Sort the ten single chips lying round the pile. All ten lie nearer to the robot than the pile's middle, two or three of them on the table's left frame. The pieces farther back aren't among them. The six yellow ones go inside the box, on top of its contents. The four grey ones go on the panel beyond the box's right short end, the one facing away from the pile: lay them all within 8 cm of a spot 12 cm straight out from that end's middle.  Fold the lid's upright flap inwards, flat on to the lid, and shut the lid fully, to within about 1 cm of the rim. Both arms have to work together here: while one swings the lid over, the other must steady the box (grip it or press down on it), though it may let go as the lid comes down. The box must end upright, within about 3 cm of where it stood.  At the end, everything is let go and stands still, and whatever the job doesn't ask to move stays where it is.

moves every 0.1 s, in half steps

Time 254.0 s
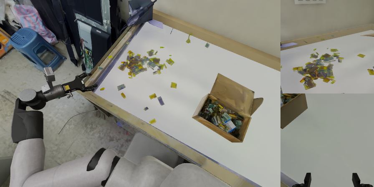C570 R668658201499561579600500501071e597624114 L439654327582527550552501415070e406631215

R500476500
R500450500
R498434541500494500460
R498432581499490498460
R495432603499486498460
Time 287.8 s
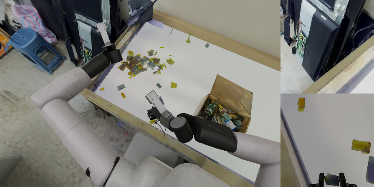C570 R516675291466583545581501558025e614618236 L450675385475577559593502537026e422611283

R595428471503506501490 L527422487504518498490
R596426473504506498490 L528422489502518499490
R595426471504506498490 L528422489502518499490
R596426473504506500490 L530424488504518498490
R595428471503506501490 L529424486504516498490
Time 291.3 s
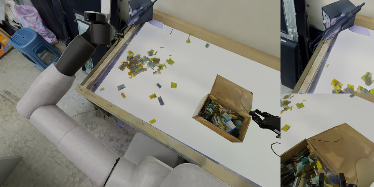C570 R630648281471559576595510529025e636611152 L471626373506576565600501491026e417605277

R615628408487504486490e478506451
R601628388481500485490e477496453
R587622377479496484490e478488460
R571610372475492485490e481482465
R554596373471492487490e482478473
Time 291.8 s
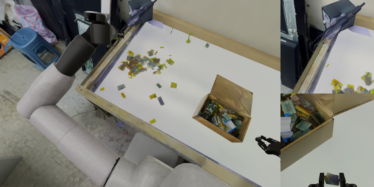C570 R651675256477572565594501533025e632610142 L471626373506576565600501491026e417605277

R541574389475494490490e485480478
R528552415481494494490e490484485
R517528447489496496490e494490492
R507510479e498494496
R504502494
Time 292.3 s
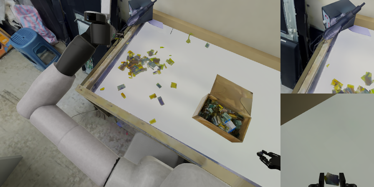C570 R657686238478582553593500538025e629607139 L471626373505576565600501491026e417605277

hold
hold
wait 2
L510500502500502500490e502498504
L534498506503508501490e510494511
L570494510505518502490e520490523
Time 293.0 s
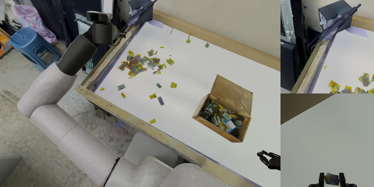C570 R657686238478582553593500538025e629607139 L476625374508575566599501487026e419604279

L607494510507526501490e532484533
L640498505507534501490e543482543
L669502495506542504490e556480551
L693508481506548504490e567480554
L711514459506554504490e576482554
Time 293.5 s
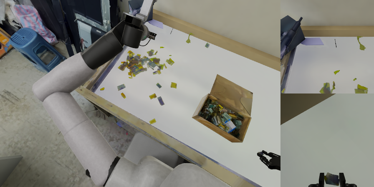C570 R657686238478582553593500537025e629607139 L517624373531570564588504453026e432600290

L722526436504560503490e584484553
L725536410502564504490e593488548
L719546384500564504490e597494544
L709554358498566505490e603498538
L690558338496566506490e604502529
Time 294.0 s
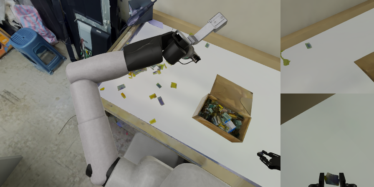C570 R658686238478582553593500537025e629607139 L572634345560570538548507412026e455597301

L665560323495564507490e603506523
L638562319495562507490e598510514
L612560320493558508490e591512509
L586554331493552508490e583512502
L562546349495544507490e571512499
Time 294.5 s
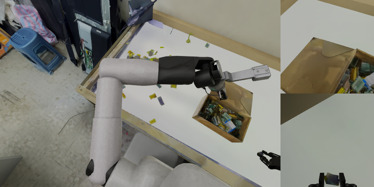C570 R658686238478582553593500537025e629607139 L603647301566575501497504400026e478599304

L542538377494536505490e556512497
L528528406495526504490e542508495
L514518446497514504490e525506497
L506508477498506501490e511504499
L502504495
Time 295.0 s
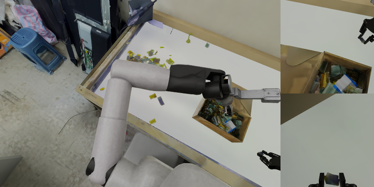C570 R658686238478582553593500537025e629607139 L608652285563577489481501402026e486602303

hold
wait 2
L514542493e517520498
L540620476e547556495
L538646464e552566492
L513588471496502506490e530540494
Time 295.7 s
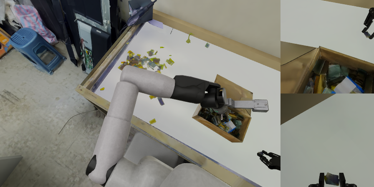C570 R658686238478582553593500537025e629607139 L614671281563577488481501402026e492609302

L503520492
hold
hold
hold
R500500500500500500514 L500500500500500500514
R500500500500500500513 L500500500500500500512
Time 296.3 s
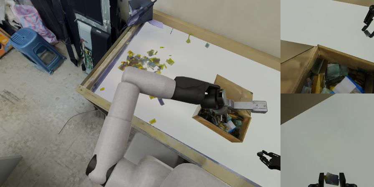C570 R658686238478582553593500537030e629606139 L614672281563577488481500402031e493610302

R500474500500500500510 L500476500500500500509
R500450500 L500450500
R493454508 L493452504501502497500
R486472513 L480472505501504497500
R480482514500496500500 L472488507500506500500
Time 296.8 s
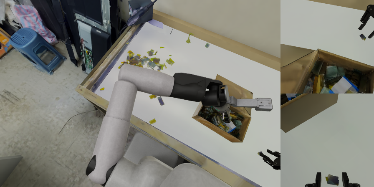C570 R656678239478582553593500537035e628606138 L612664281563576486479500402036e490607303

R480482514 L472488507500506500500
R480484514 L473488509502506499500
R481484516500496500500 L472488507
R485486514 L478490504500504500500
R484486512502496499507 L478494504
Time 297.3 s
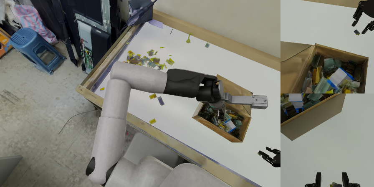C570 R652675242477582553592500539037e629606138 L605662282563576484475500403036e484605304

R482486513502496499507 L472498507500504500500
R482484513500498500505 L470500506
R482484513 L470500508500504500500
R480484514 L470500506499506498500
R481484516500496500500 L470500508
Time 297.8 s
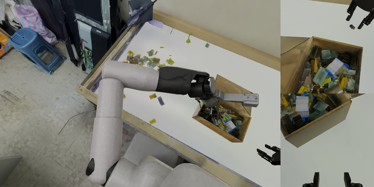C570 R648671244477582552592500540042e629606138 L598661284562576481471500404036e477604304

R481484516 L470500508500504500500
R486488512 L479500503
R485488510 L478500506
R484488512500496500500 L473500504502502499500
R481486516 L470500506502504499500
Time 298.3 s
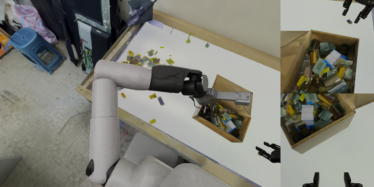C570 R645668247476582552591500542042e629607139 L592661285562576480468501405036e470603304

R480486514 L471500505
R480486514502496499500 L470500508500504500500
R481484516 L470500506
R480486514 L470500508499502498500
R484490512 L479500503
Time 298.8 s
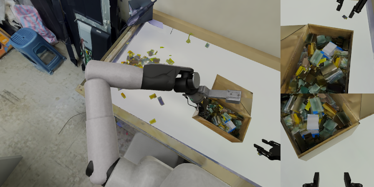C570 R641665250476582552590500543042e630608140 L585661287562575478466501406036e463603303

R484492512500496500500 L478500504
R482492513 L474500502500504500500
R478490515 L470500506
R478490515 L470500508
R477490518500496500500 L470500506500502500500
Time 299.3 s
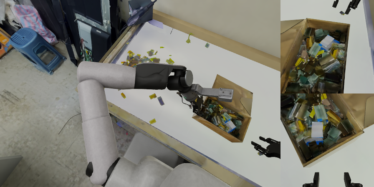C570 R637663253475582551590500544042e631609142 L578662288561576477464501407036e457602302

R477492518 L471500505
R477492516 L471500505499504498500
R483494511502496499500 L479500503
R484494512 L478502504
R480496514 L473502504
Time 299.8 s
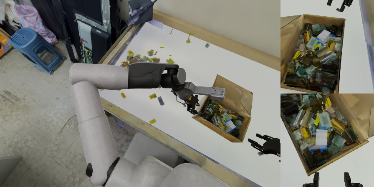C570 R633662256474582551589500546042e633610144 L572662289561575475462500408036e451602300

R477496516 L470502506
R477498516500496500500 L471502505500502500500
R477498516 L471502505
R477496518 L470502506
R477496516501496502500 L470500506499502498500
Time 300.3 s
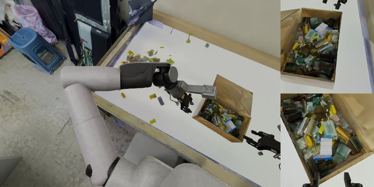C570 R628662260473582551588500547042e634611147 L565662291561575474461500408036e444603298

R483496511 L479500503
R483498511 L479502503
R480498514 L474502502
R477498516500496500500 L471502505
R477498516 L471502505
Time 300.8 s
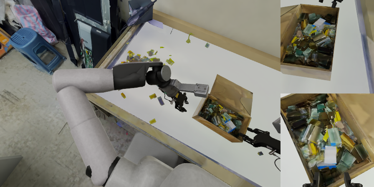C570 R624662263472582550588500548042e635612150 L559663292561575474460500408036e438603295

R477498516 L471504505500502500500
R477498516500496500500 L470504503
R477498516 L471502505
R484498512 L479500503
R483498511502496499500 L479502503
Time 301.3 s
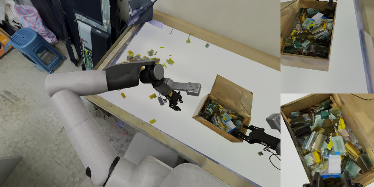C570 R620662266471582550587500550042e637613154 L552663294561575474460501408036e433604292

R480498514 L474502502
R477498516 L471502505
R477498516 L471502505
R476498514500496500500 L471504505499502498500
R476498514 L470504503
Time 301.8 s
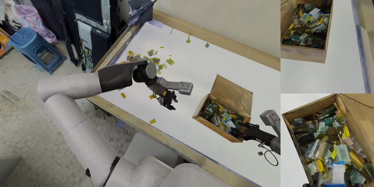C570 R615662269471582549586500551042e638614157 L545664295561574473459501409036e427605288

R477498516 L470504506
R481498511 L479500503
R481498511500496500500 L479500503
R480498514 L475502503
R478498515 L471504505499498498500
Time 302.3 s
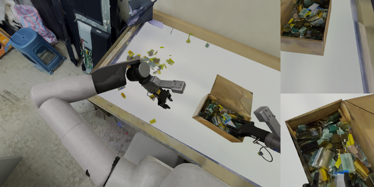C570 R611662273470582549585500552042e639616161 L539665297561574473459501409036e423606284

R478498515500496500500 L471502505
R477498516 L470502503
R478500515 L471502505
R478500515500496500500 L471504505
R483498511 L479502503
